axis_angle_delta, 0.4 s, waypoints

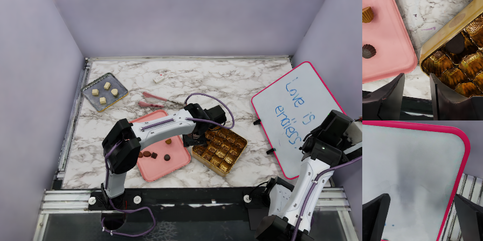R 138 -490 219, 28 -82 -50, -95 -32 0, 88. L 204 -3 103, 32 9 -94, 15 -99 -4, 34. Camera -176 45 953, 50 0 -87, -1 -100 0

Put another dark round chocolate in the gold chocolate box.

left position: -2.3 10.2 -2.0; rotation: -0.87 -0.50 -0.05 2.2; gripper: 3.4
